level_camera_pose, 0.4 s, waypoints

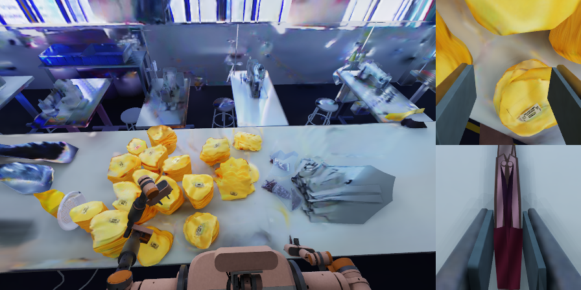R 467 1334 350, 4 90 44, 100 0 -9, 16. L -295 1028 507, 8 98 17, 78 -17 61, 42. Camera 1349, 0 74 67, 100 0 0
R617833338504590544600500491016 L426757377508598517578483561042

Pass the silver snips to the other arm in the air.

R617833338504590544600500491008
